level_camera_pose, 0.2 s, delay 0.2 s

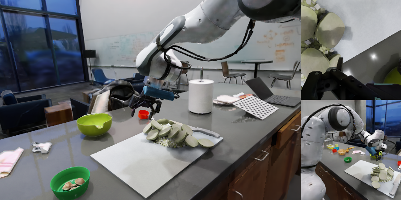R -58 303 809, -36 93 4, -89 -33 -31, 88. Camera 429, -1 26 97, 100 4 0
R485576452464593504411467469088

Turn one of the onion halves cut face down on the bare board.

R494576463459591501417463459089
